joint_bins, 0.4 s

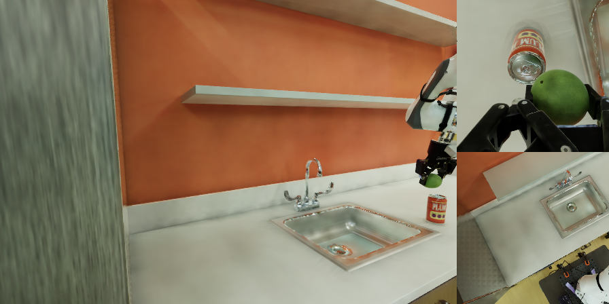R joints -47 30 -5 -98 15 141 -44, 465 -557 160, 22 -10 -97, 35 94 -2, 54. Camera -12 489 396, 91 -40 -12, -40 -92 -2

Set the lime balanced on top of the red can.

126 131 127 132 129 125 129 42
